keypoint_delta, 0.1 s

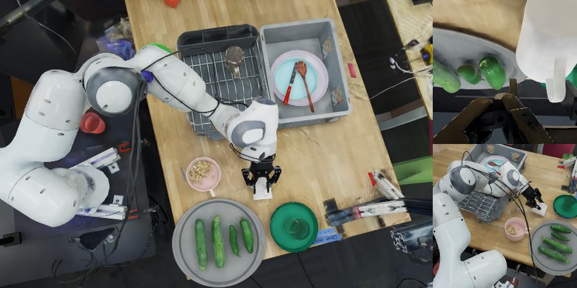R 164 1022 -6, 5 63 -78, 100 3 9, 46. Camera 1114, 0 99 16, 100 0 0

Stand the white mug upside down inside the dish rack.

R513501503503477484504473483
